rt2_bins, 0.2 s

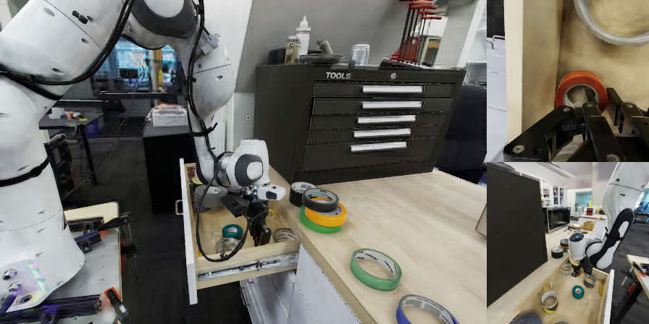R 515 -40 -133, -3 -25 -97, 11 96 -25, 14. Camera 180 -539 388, 44 82 -36, 88 -47 2

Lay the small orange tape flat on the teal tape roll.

0 128 129 145 129 128 128 255
